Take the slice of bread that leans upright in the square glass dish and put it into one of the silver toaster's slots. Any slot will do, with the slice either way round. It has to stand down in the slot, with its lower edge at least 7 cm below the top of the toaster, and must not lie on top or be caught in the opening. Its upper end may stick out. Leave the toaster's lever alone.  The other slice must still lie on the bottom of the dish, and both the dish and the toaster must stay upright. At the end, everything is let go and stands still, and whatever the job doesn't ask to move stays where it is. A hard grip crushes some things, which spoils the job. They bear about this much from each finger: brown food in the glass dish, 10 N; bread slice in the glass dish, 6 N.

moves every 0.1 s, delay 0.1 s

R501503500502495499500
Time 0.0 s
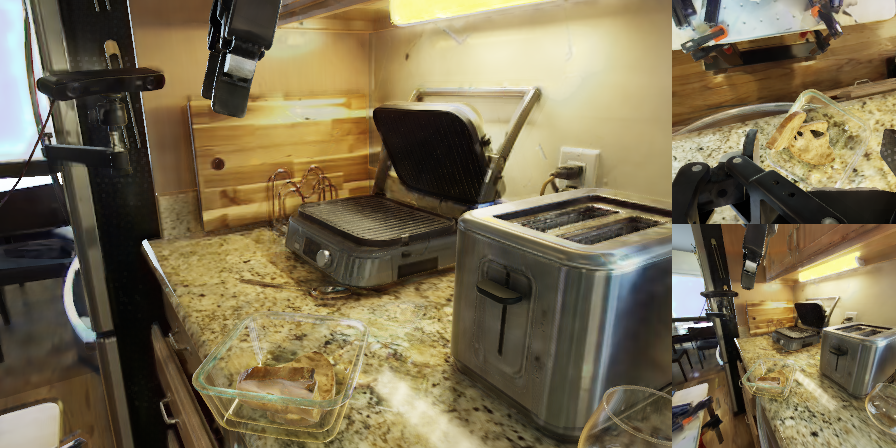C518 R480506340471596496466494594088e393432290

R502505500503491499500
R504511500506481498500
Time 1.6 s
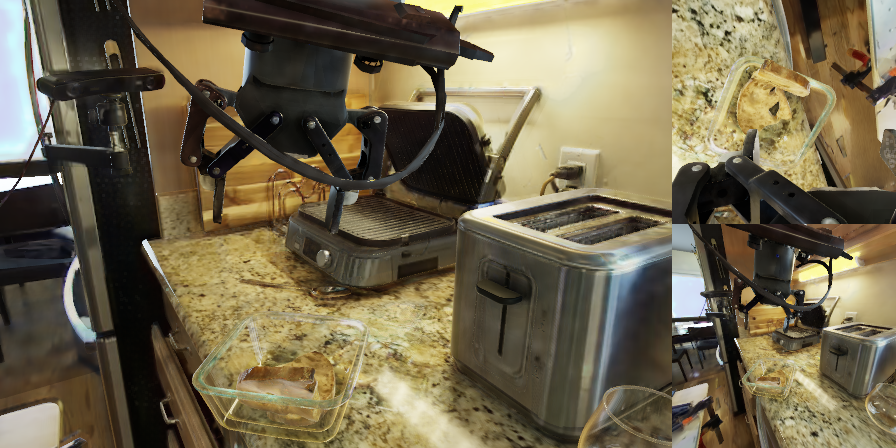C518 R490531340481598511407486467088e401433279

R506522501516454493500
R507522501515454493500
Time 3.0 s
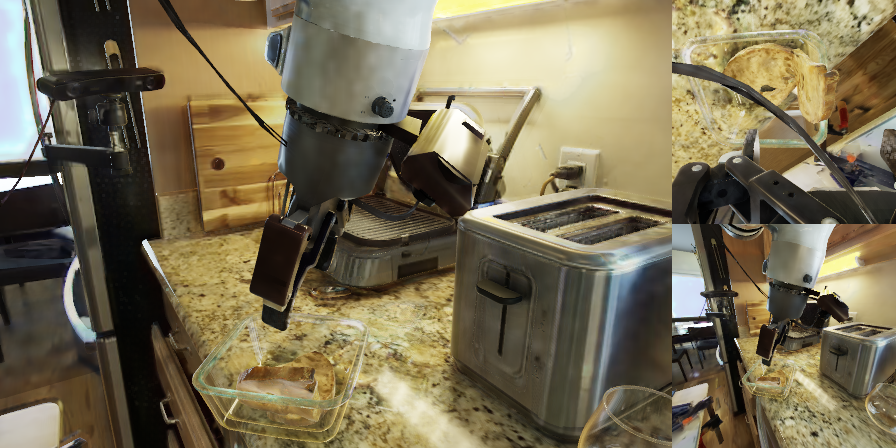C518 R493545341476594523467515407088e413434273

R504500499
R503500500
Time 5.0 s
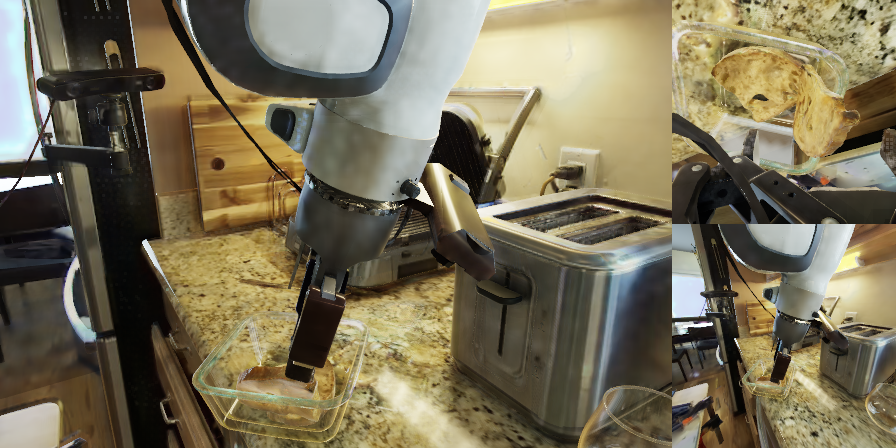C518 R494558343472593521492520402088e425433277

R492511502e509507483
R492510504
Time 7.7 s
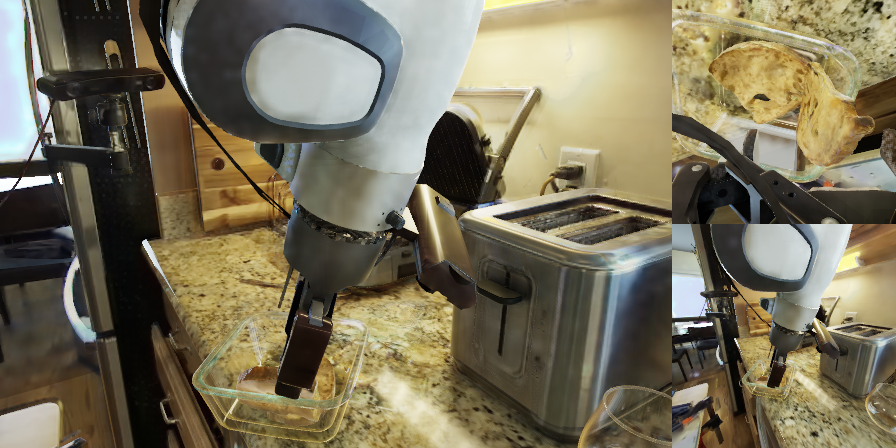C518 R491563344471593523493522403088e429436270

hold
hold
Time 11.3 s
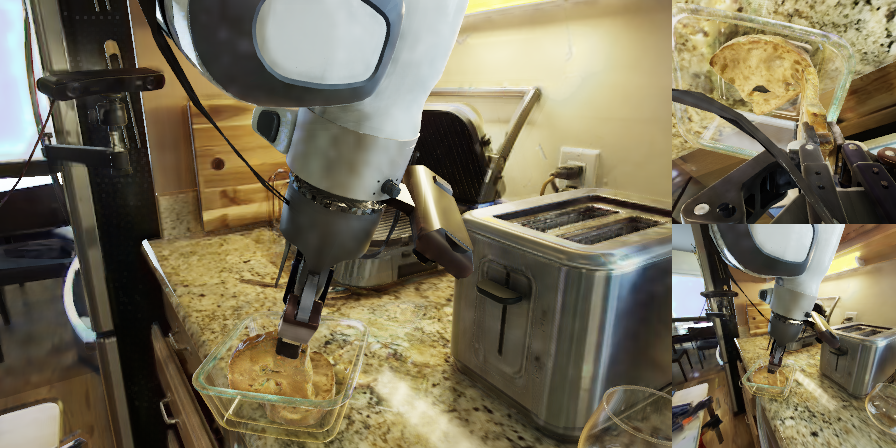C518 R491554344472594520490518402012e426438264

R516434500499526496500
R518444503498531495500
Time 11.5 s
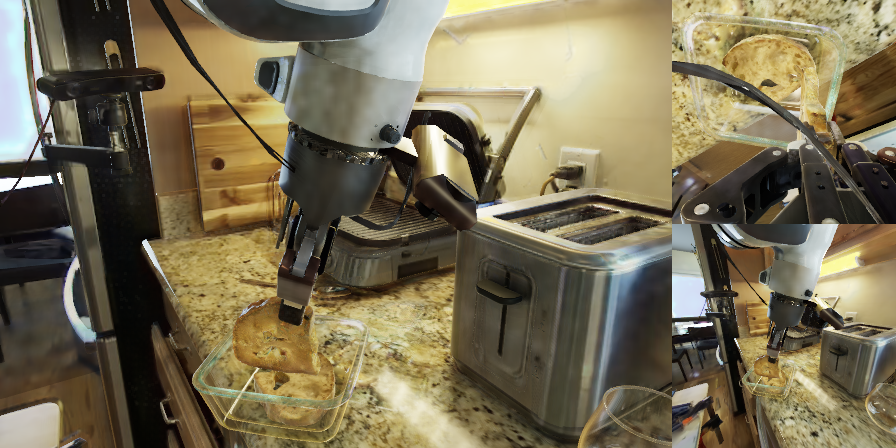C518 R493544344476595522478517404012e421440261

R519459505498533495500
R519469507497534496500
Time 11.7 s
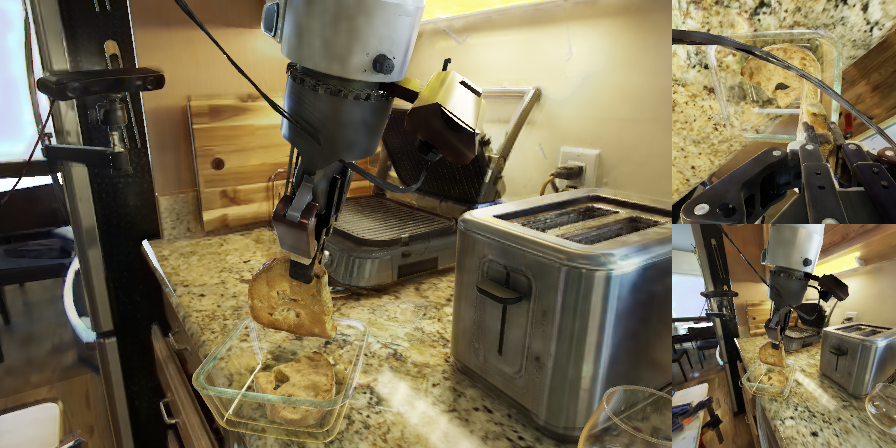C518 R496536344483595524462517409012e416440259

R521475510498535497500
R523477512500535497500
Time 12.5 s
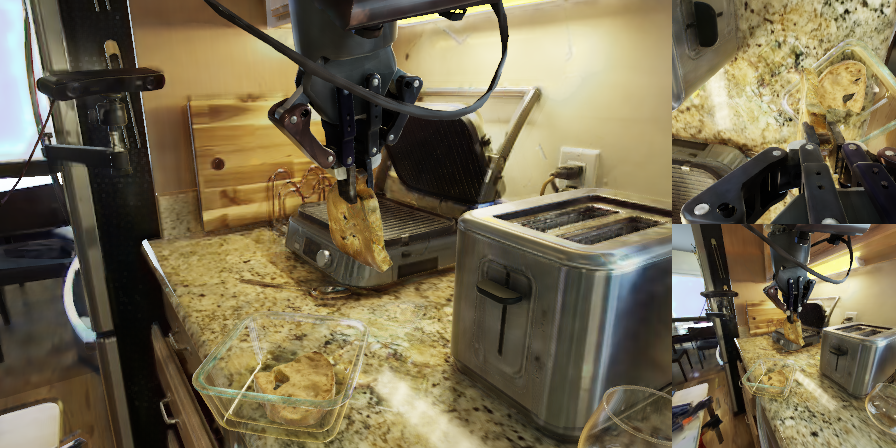C518 R508521350510595529412522457012e406438263

R531488516507535500500
R533491517508535500500
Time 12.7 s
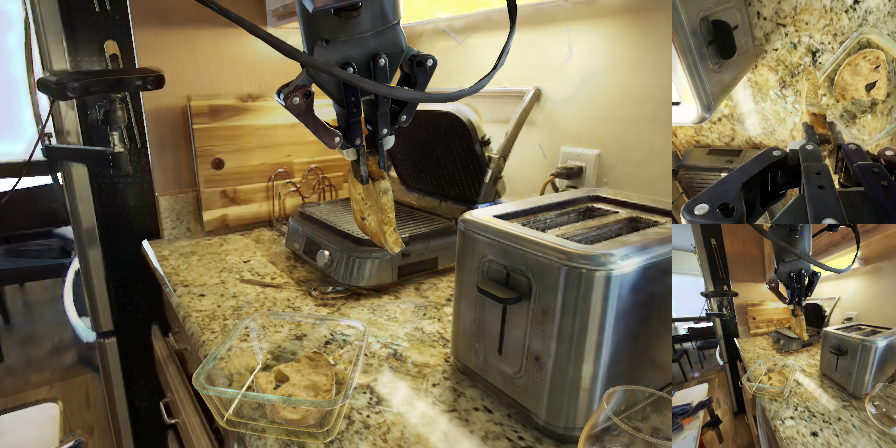C518 R512517351517594530406525475012e404438265

R535494517509535501500
R537496518509535501500
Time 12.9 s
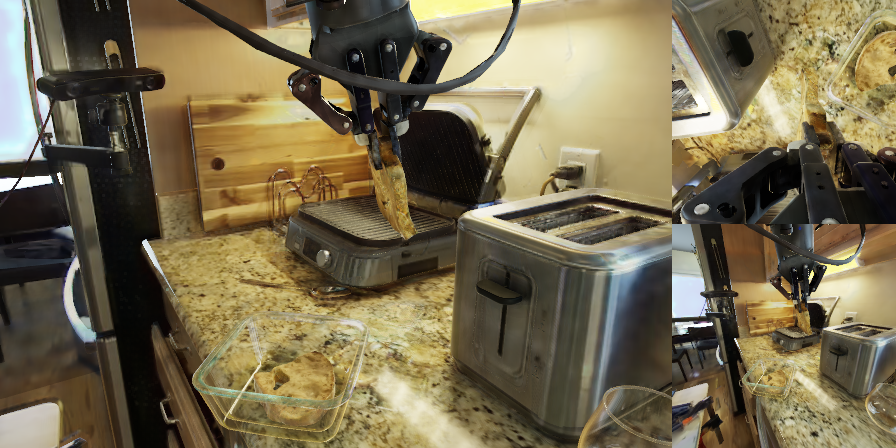C518 R516515353523592531404526493012e403437267

R540498518510534501500
R542499519511534501500
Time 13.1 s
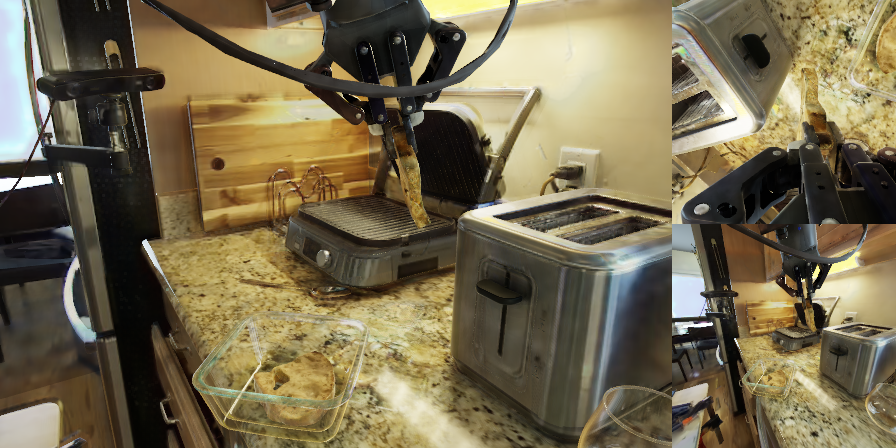C518 R520513355529590532404527512012e403435271

R545501519512534501500
R546502519513534501500
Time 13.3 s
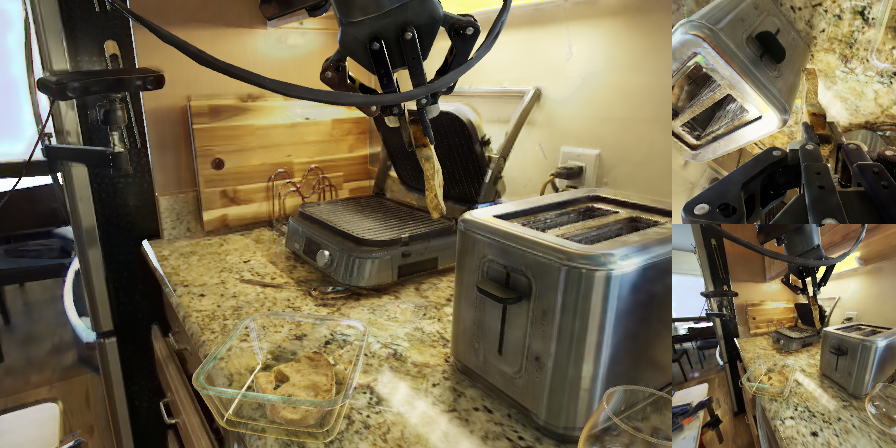C518 R525512358535588532408526530012e404434275

R549505520514533501500
R551507520515532501500
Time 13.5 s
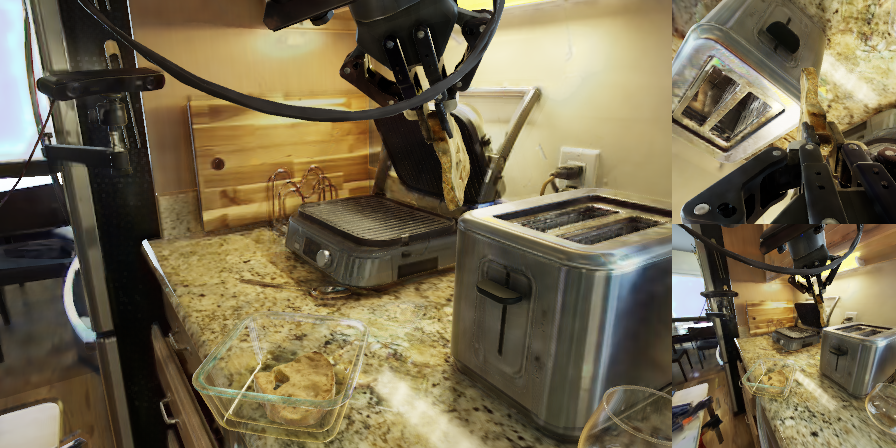C518 R530510360541585532415523547012e405432279

R553510521516532501500
R555511521517532501500
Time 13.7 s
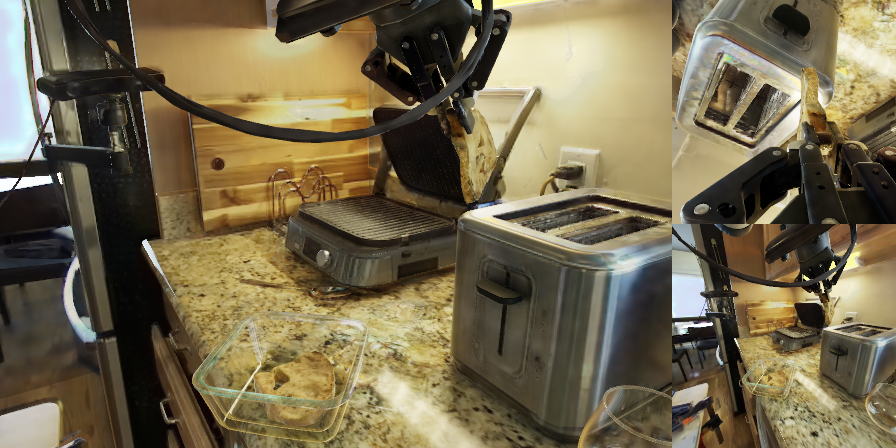C518 R536510363546582533423518562012e408431284

R552512519516529501500
R549513517515526501500
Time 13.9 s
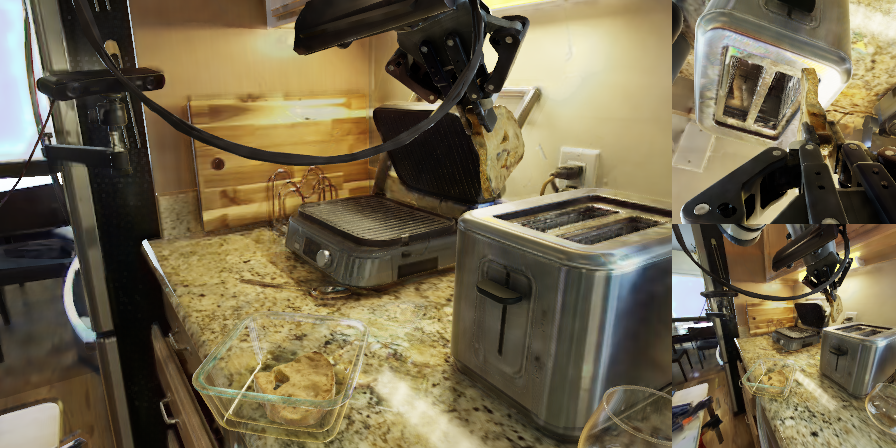C518 R542510366551579533434512574012e412430289

R542513513512520501500
R536512510510516500500
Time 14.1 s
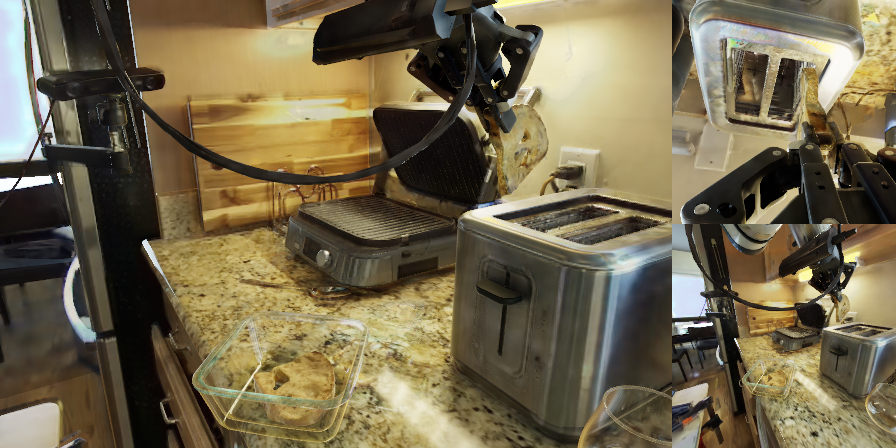C518 R546510368555577533443506582012e415429294

R528511507507511500500
R523511505505509500500
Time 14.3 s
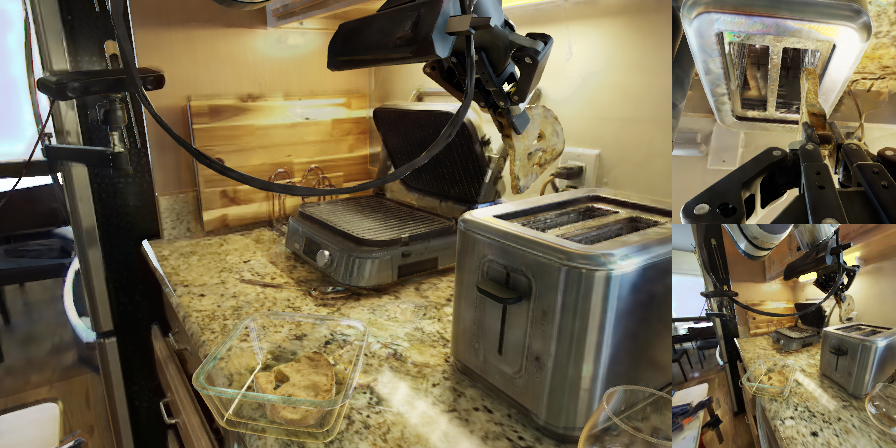C518 R550511369557575532448503585012e417429297

R517510503503506501500
R515510502502504501500
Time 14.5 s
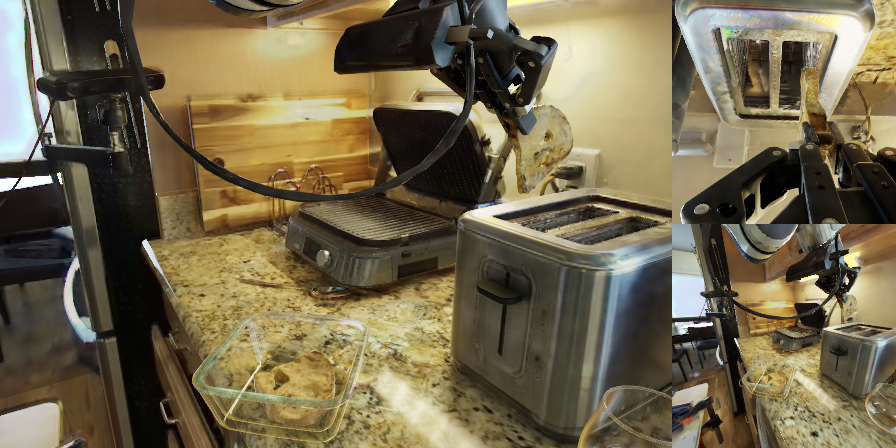C518 R551511370558575532450501587012e418429298

R513510501
R513511500
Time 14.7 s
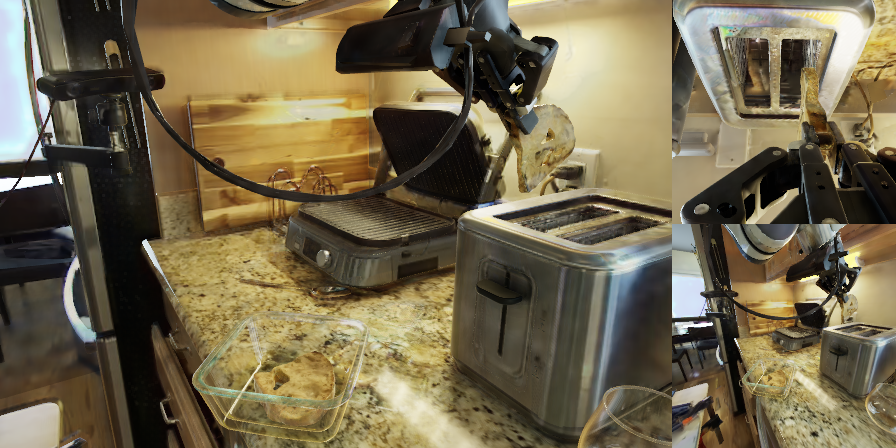C518 R551510370558575532451501587012e418429298

R512511500
R512511500
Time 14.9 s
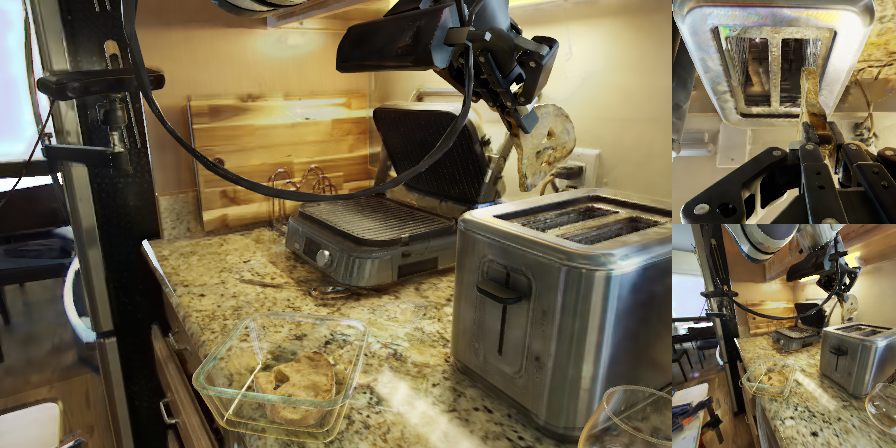C518 R551511370558575532451500587012e418429298

R511511501
R509508501
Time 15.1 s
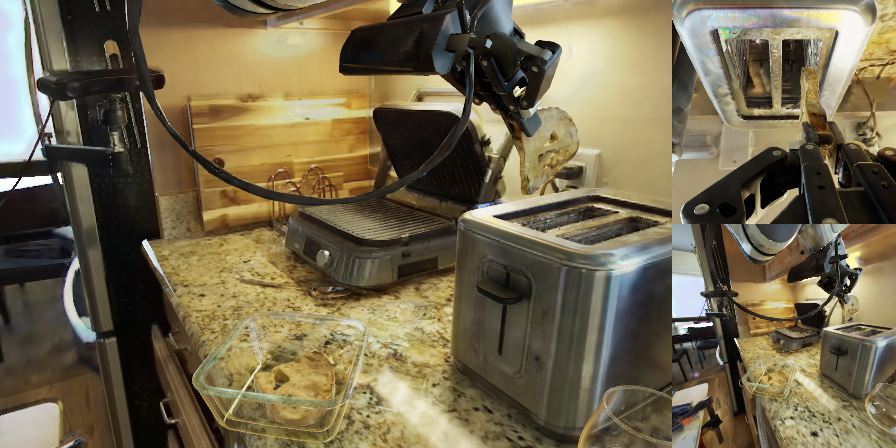C518 R553512370558575532452499588012e420429300

R506505501
R502500500
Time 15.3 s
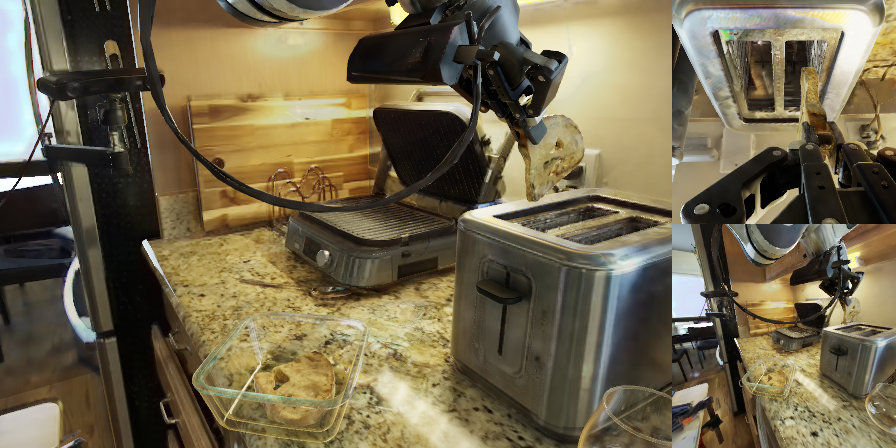C518 R554514370558575531452500588012e421429301

R499498499
R497497499
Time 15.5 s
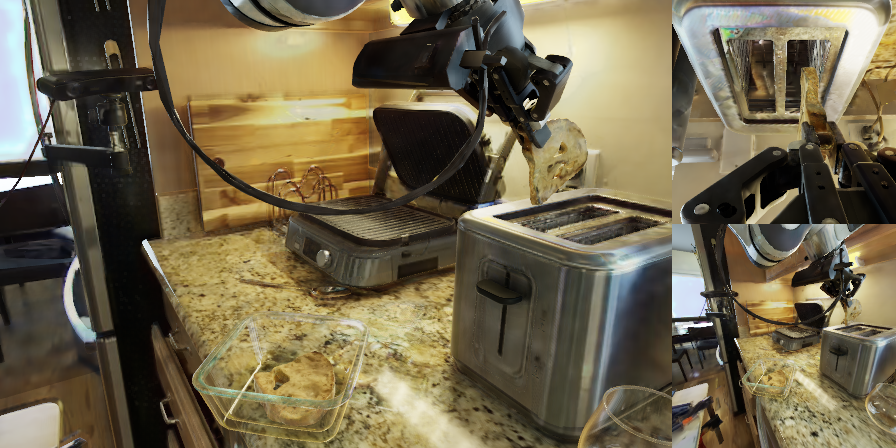C518 R555514371558575531452500588012e422429302

R496497499
R496498499
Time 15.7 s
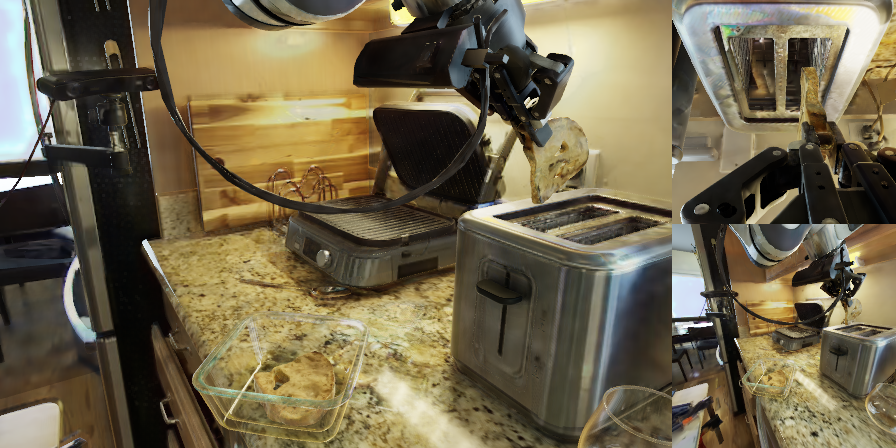C518 R555514371558575531452501588012e422429302

R496498499
R496498499
R496498499
R496498499
R496499499
R496500499
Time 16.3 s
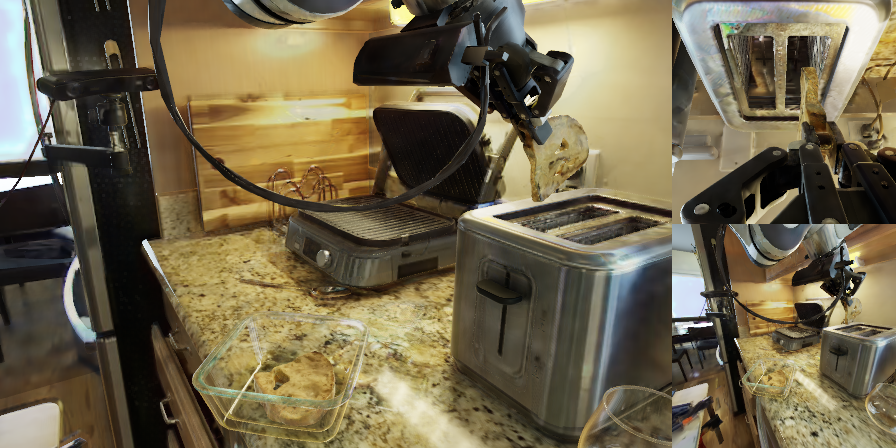C518 R555513371559575532452500588012e422429301

R496501498
R497502499
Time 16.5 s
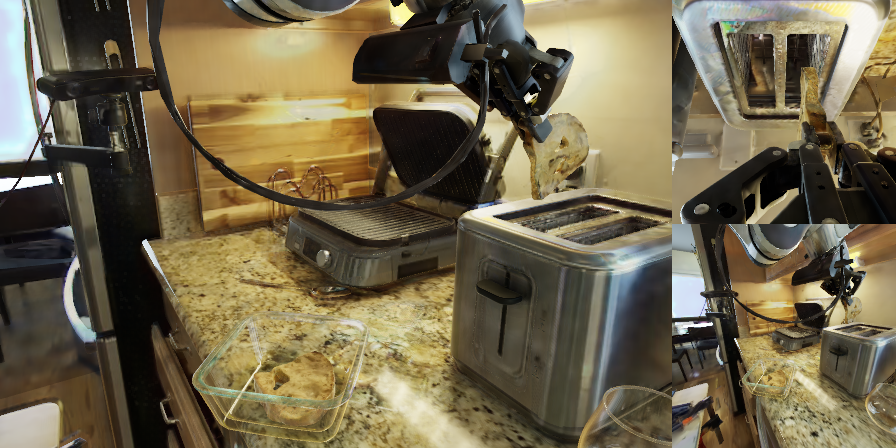C518 R555513371559574532452500588012e422429301

R497502499
R499501499
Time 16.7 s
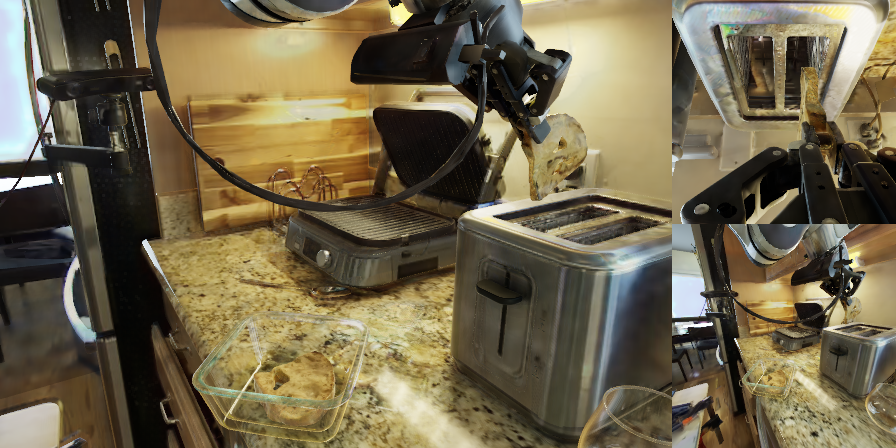C518 R554513370559575532452500588012e421429301

hold
hold
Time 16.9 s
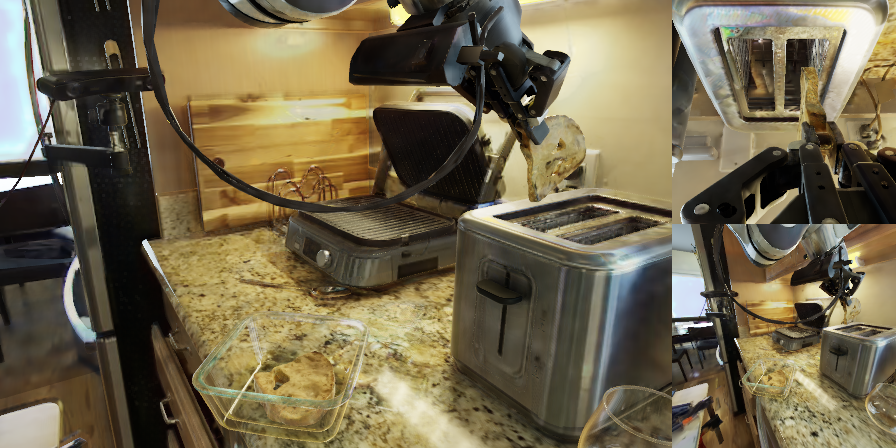C518 R554513370558575532452500588012e421429301

hold
R505501503
R510502505
R520504511499500501500
R530506516
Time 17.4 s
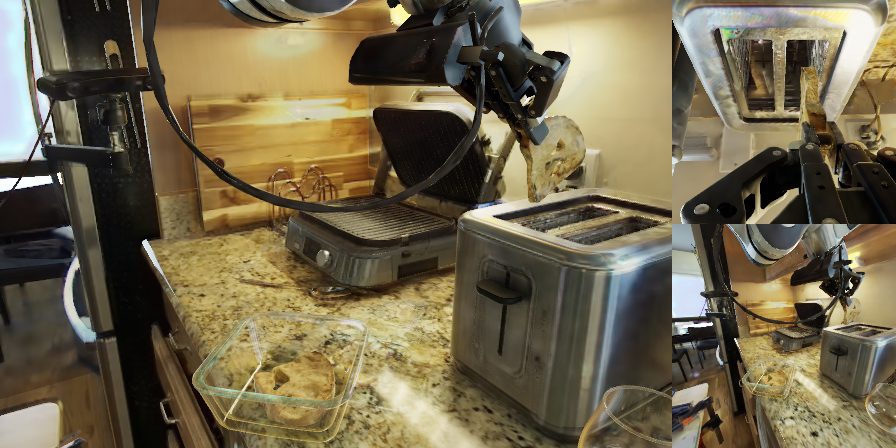C518 R554513370558575532452500588012e421429301

R535514520498500503500
R538523521497500504500
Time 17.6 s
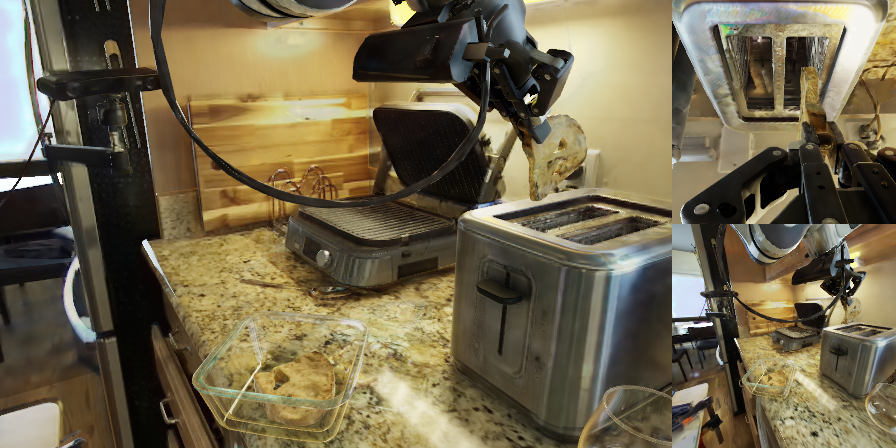C518 R556513372557576532451499587012e423429303

R532534517495500506500
R526540513494500507500
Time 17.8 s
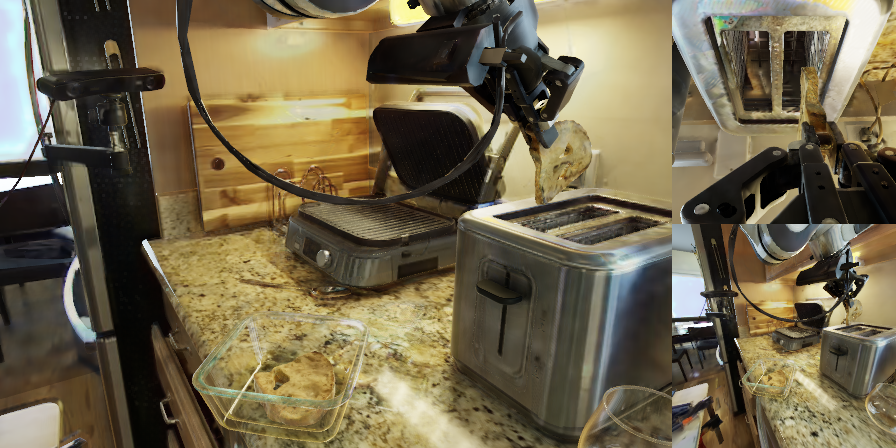C518 R559517374554578531451499587012e427430306

R520532509496501505500
R517528507496501505500
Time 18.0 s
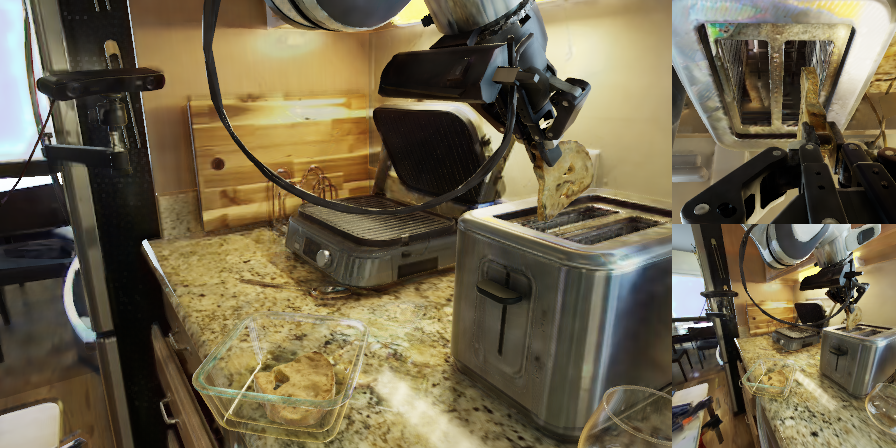C518 R560522374551581529451500587012e430431309

R514525506496501504500
R513524505497500504500
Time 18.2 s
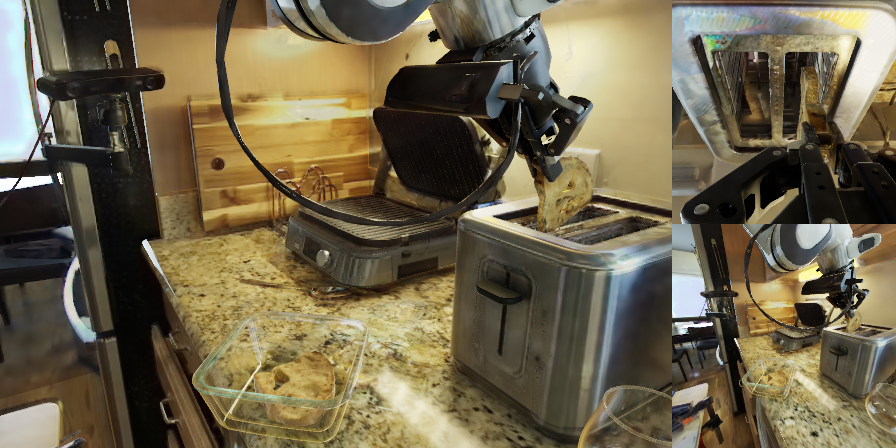C518 R561525375549583528451500587012e432432311

R513520505497501503500
R513519505497501503500
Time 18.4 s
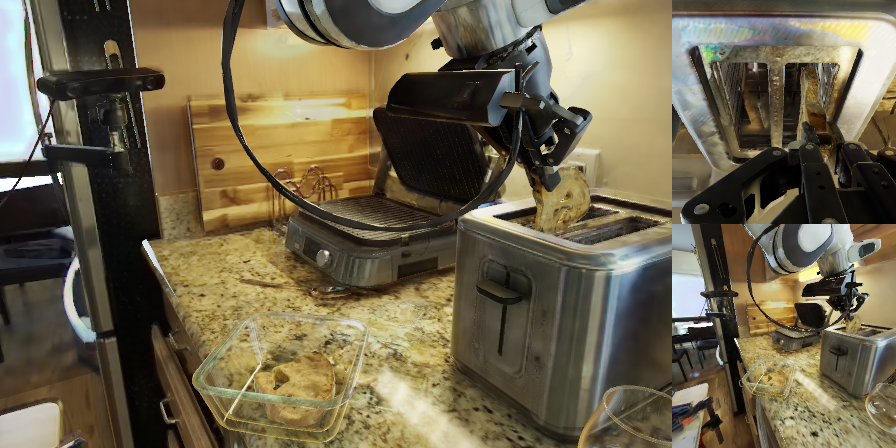C518 R560528375547584527451500587012e433432312

R513517505497501502500
R513516505498501502500
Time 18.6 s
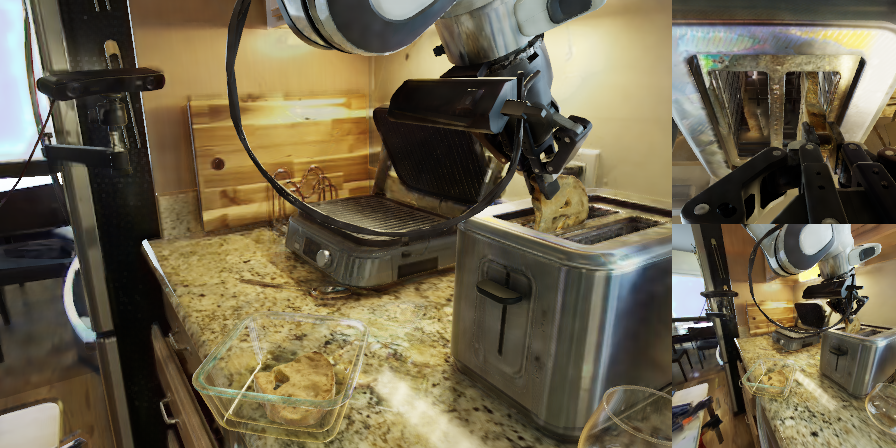C518 R560530375546585526451500587012e434432313

R513516505498501502500
R513513504
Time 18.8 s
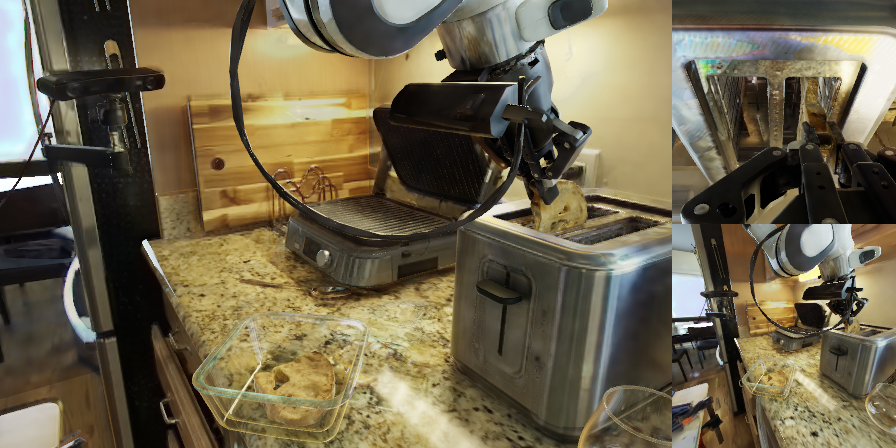C518 R560531375545586526451499587012e435433313

R514514504
R514514504498501501500
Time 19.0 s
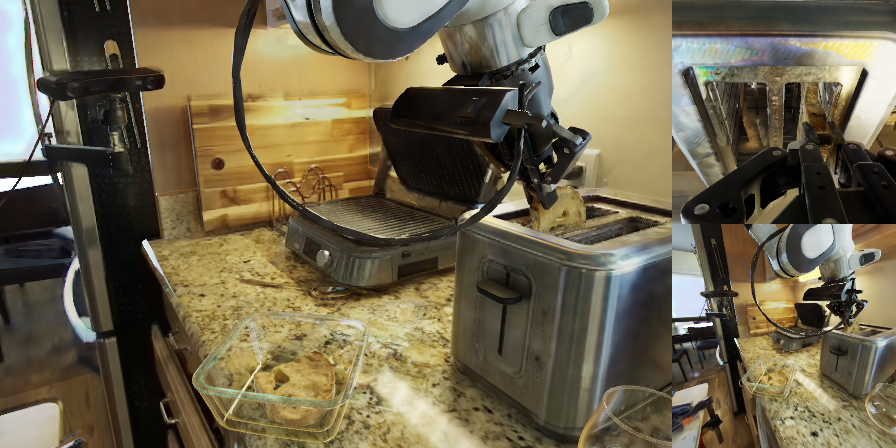C518 R560532375544586525451499587012e435433314

R513513504
R513511504
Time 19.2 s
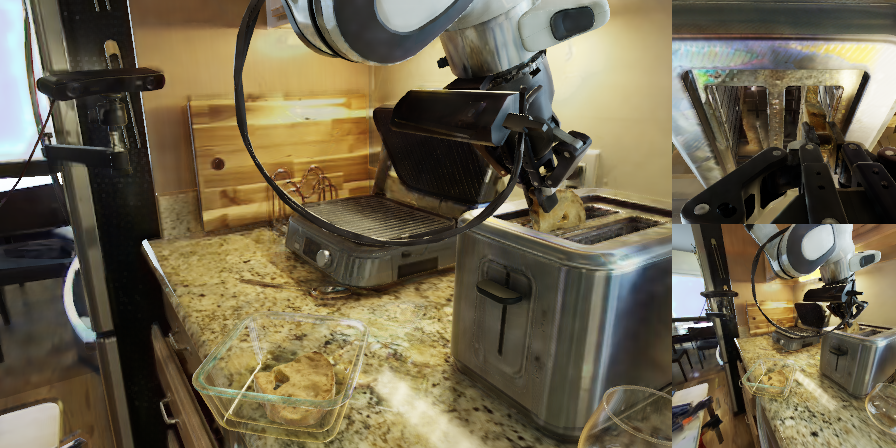C518 R560533375543587525451499587012e436433314

R513509504
R513507504
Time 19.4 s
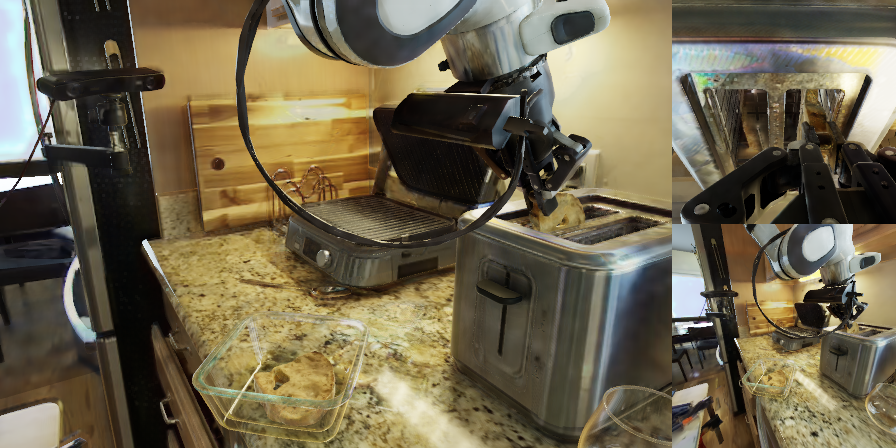C518 R561534375543587525451500587012e436433314

R513507504
R511506504
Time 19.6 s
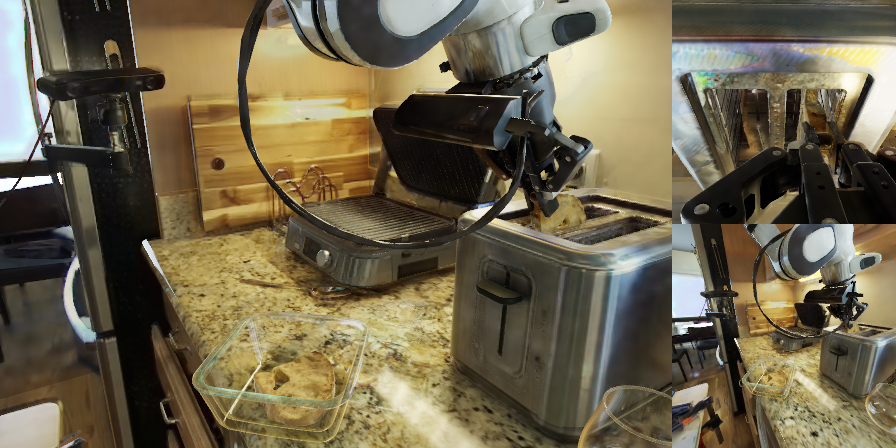C518 R562534375543587524451500587012e437434315

R508505504
R505503503
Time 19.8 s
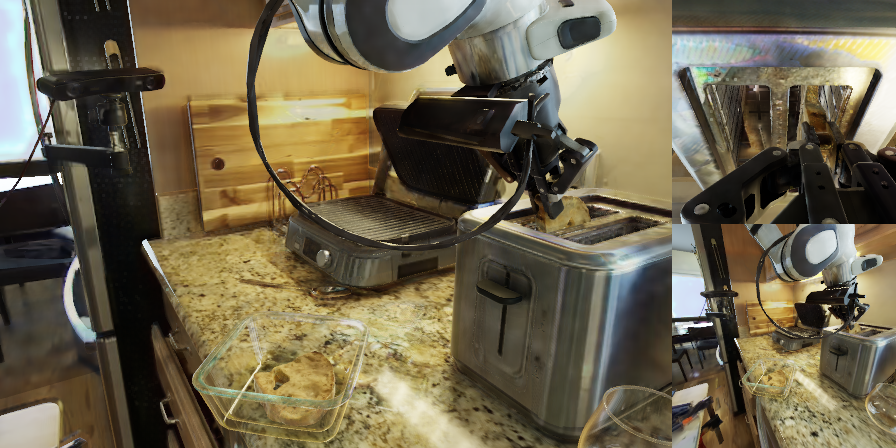C518 R563535376543587524451501587012e438434317

R502500501
hold
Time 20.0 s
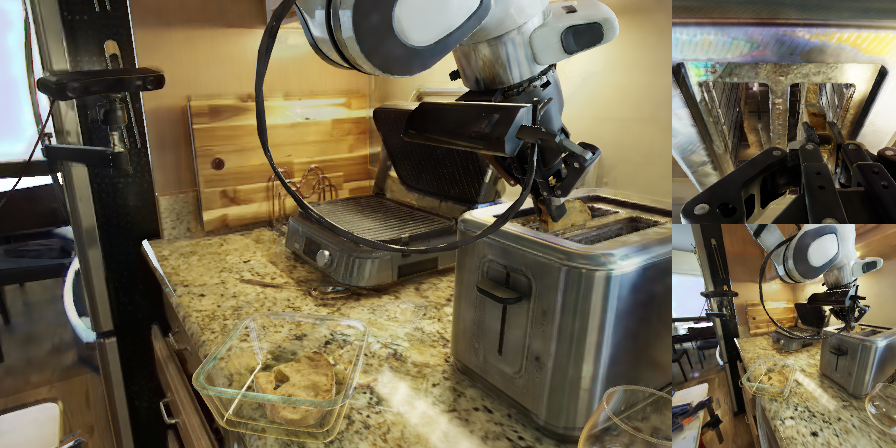C518 R564536376544587523451501587012e439435318

R498498498
R497498499
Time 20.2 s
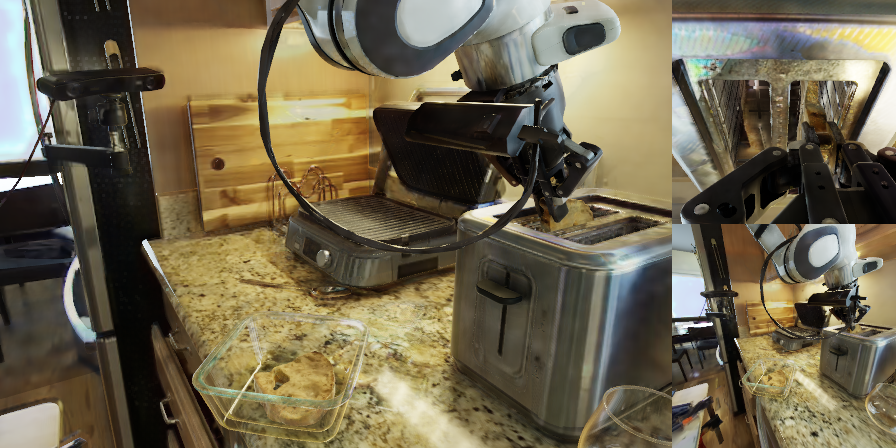C518 R564536376544587523451501587012e439435318

R497498499
R497498499
R497498499
R497498499
R497498499
R497498499
R497499499
R497499499
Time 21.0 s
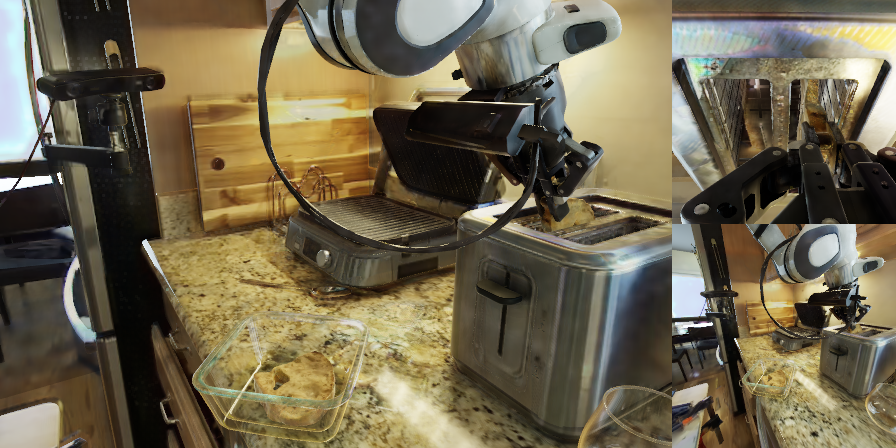C518 R565535376544587523452501588012e439435318

R496500499
R497501499
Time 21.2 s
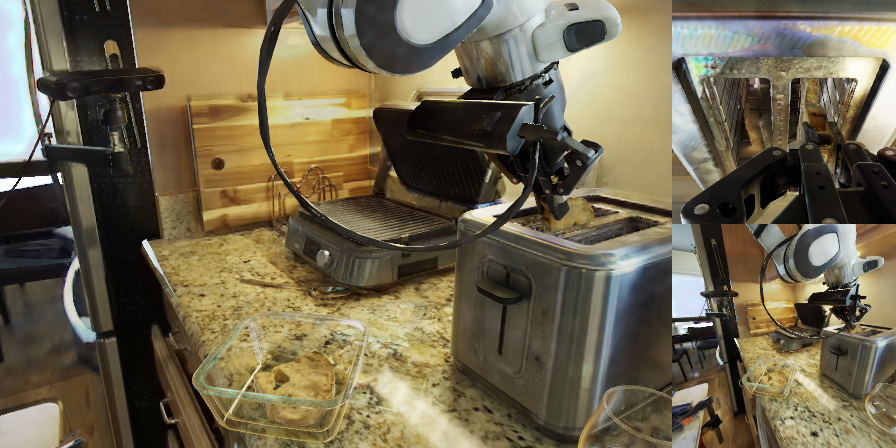C518 R564535376544587524452501588012e439435317

R498501500
hold
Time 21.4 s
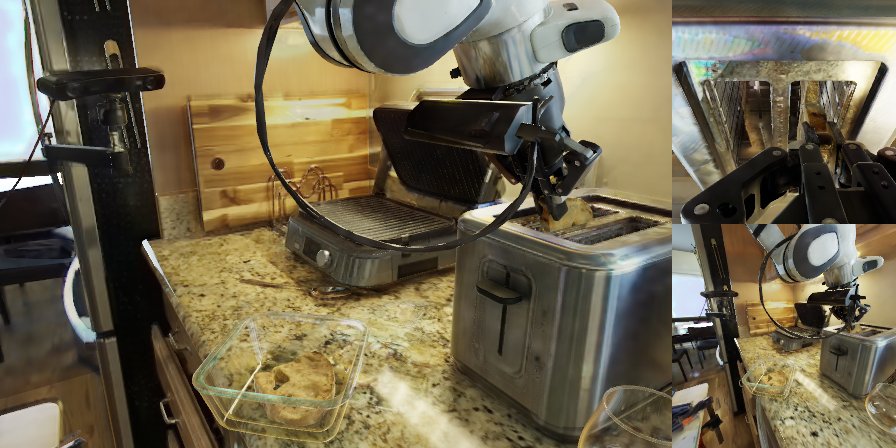C518 R564535376544587524452500588012e439435317

hold
R500500501500500500508
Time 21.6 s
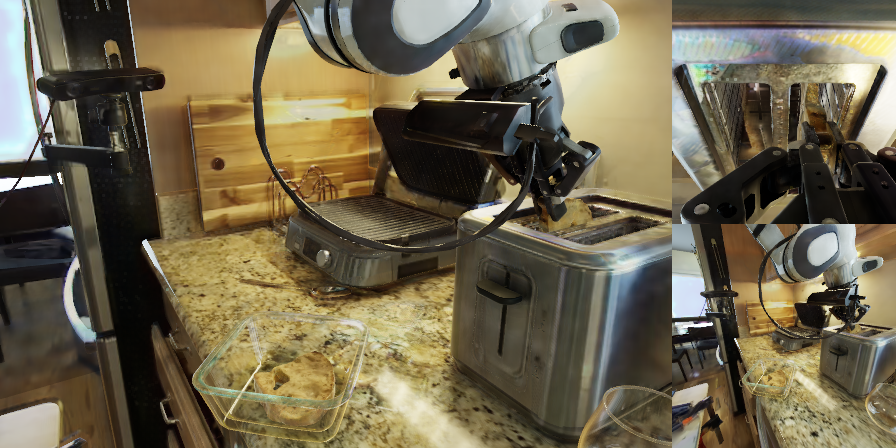C518 R564536376544587524452500588012e439435317

R500500501500500500508
R501500500500500500508
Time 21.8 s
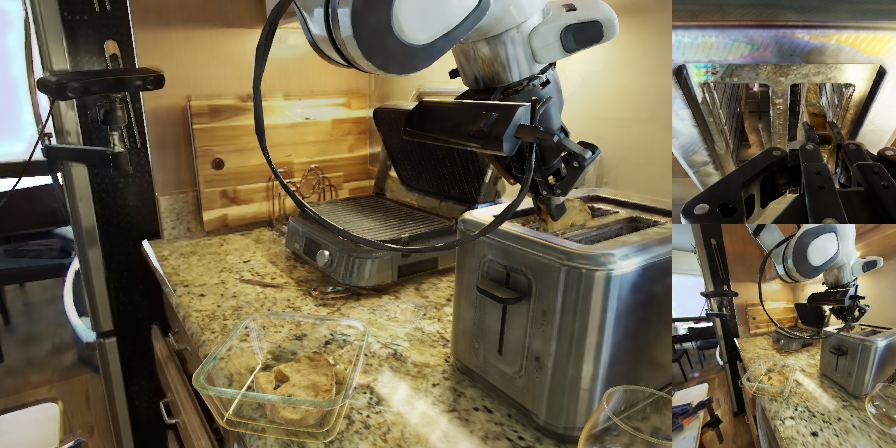C518 R564535376544587524452500588019e439435317

hold
hold
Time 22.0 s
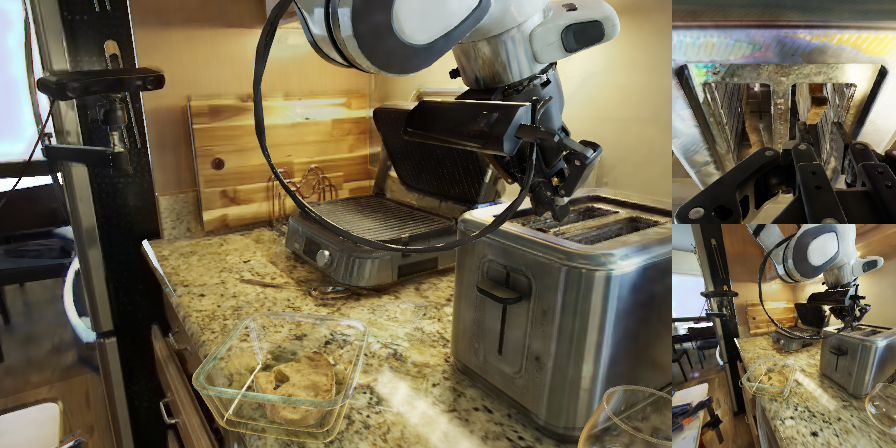C518 R564535375544587524452500588020e439435317

hold
hold
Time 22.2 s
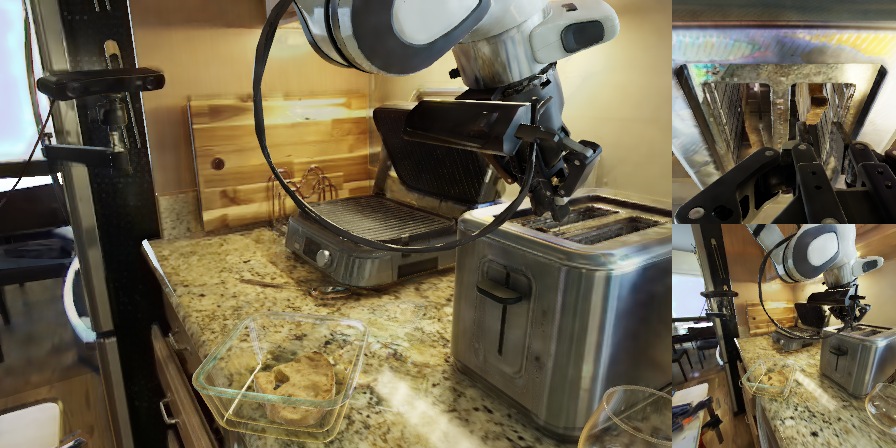C518 R564535376544587524452500588020e439434317

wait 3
R498493500
R496486498
R486471493
R477458487
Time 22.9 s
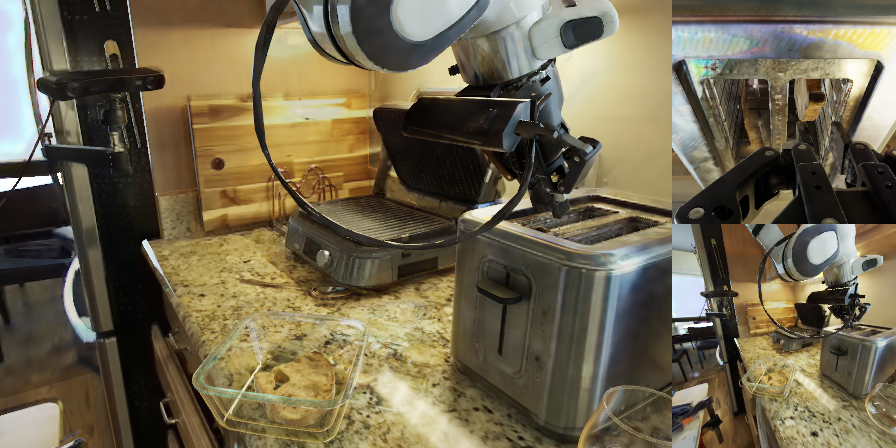C518 R563533376544586524452500588020e437434316

R463455478
R453458470
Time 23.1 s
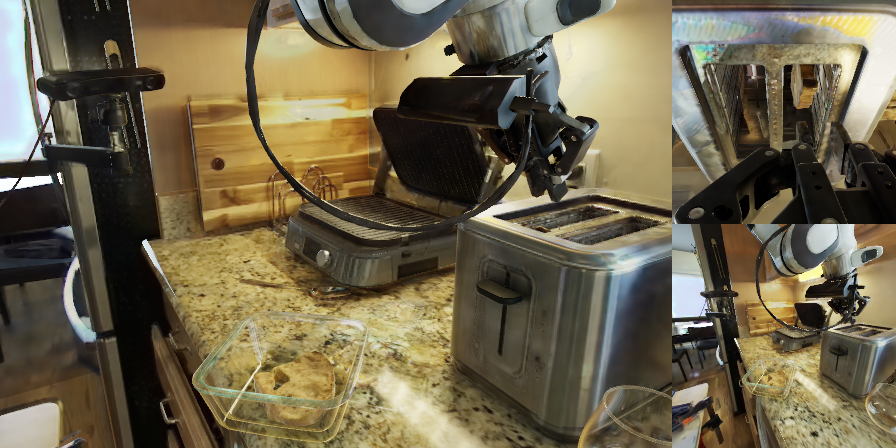C518 R561526375544586524452500588020e433432311

R455470470
R462482474
